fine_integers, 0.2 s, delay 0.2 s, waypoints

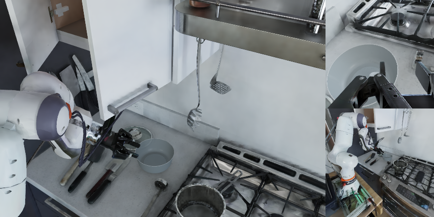R 597 154 155, 56 -66 -49, -80 -58 -14, 50. Camera -26 -519 1048, 61 52 -60, 65 -76 0
59659,15392,15483,21310,-12033,13405,5015

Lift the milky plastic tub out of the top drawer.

60684,15260,12664,20594,-13381,13520,5028
